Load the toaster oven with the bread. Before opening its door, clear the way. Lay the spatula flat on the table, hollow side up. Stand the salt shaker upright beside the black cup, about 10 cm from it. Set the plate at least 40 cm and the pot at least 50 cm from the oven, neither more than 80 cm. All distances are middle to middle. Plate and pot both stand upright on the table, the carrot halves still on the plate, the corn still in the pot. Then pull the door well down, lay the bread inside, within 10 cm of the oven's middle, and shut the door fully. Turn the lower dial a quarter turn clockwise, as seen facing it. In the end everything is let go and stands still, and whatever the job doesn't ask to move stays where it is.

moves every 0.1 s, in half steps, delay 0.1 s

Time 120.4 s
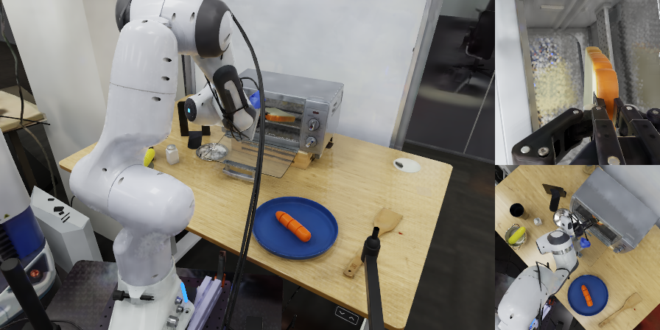C534 R517647550567536565474593475012e468539430

R518520509
R511514507
R505508505
hold
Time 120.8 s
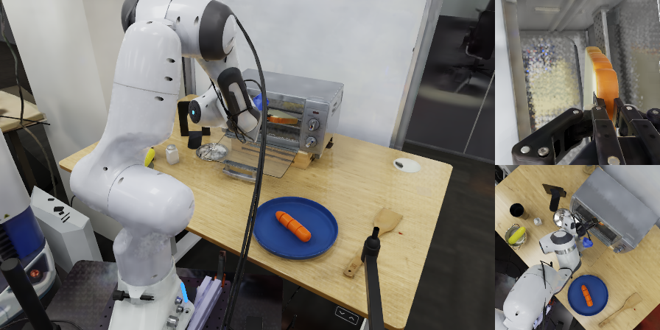C534 R520650551567537565474593474012e469541432

hold
R497498497
R497498497
R497498497
R497498497
R497498497
R497498497
R499498498
R499498498
R499498498
R499498498
R499498498
R499498498
R499498498
R499498498
R499498498
R499498498
R499498496502500501522
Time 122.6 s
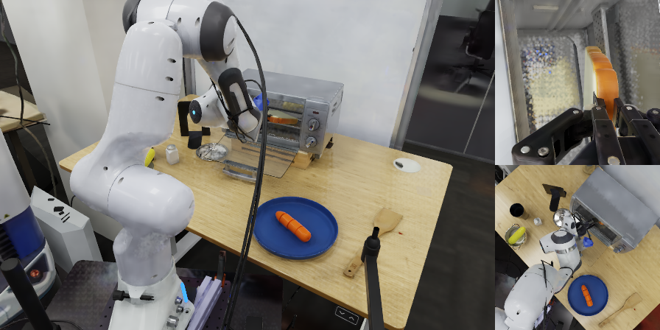C534 R520650551566537565474593474012e470541432

R499498496502500501522
R499498498500500500521
R500496500501500498512
R502496501
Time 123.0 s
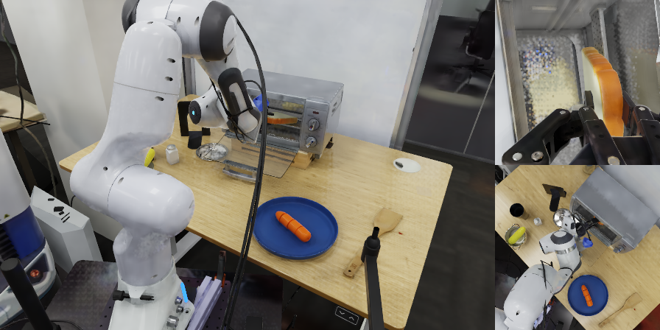C534 R519650551566537565473593474034e469541432

R502496501
hold
hold
hold
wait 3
